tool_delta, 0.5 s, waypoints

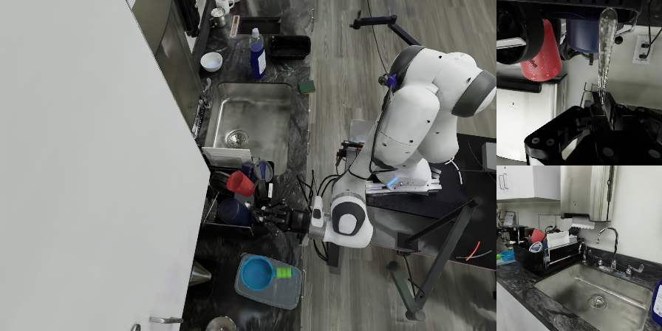R -64 921 303, -97 2 25, -25 6 -97, 12. Camera 1324, -9 88 46, 100 10 0

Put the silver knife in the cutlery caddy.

R531505506500501499488
